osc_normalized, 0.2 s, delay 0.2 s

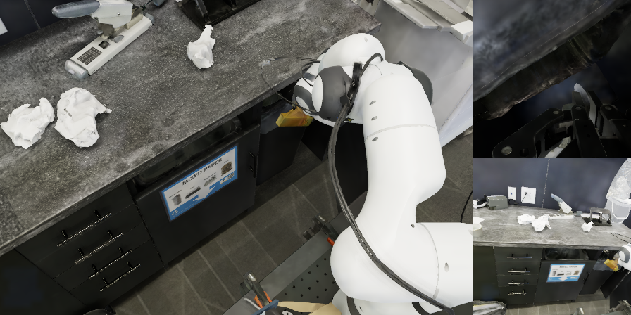R 717 -351 -148, 93 1 -37, 19 84 51, 11. Camera 6 334 942, 42 -32 -85, -61 -79 0

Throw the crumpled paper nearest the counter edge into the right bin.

[0.000, 0.000, 0.000, 0.000, 0.000, 0.000, -0.15]
